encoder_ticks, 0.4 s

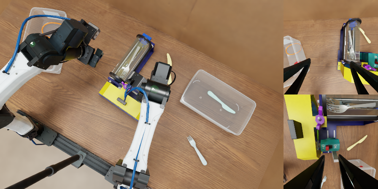R joints 13 113 113 -81 -10 -72, 396 -134 194, 9 19 -98, 99 -10 7, 35. L joints -19 102 113 -68 -8 -13, 428 131 274, 49 -2 -87, -7 -100 -2, 92. Camera 271 -180 959, 14 8 -99, 49 -87 0
2200,3336,3337,1126,1933,1233,35,1835,3210,3331,1271,1951,1905,92

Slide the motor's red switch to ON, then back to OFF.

2212,3363,3299,1137,1936,1241,35,1841,3218,3336,1263,1968,1909,93
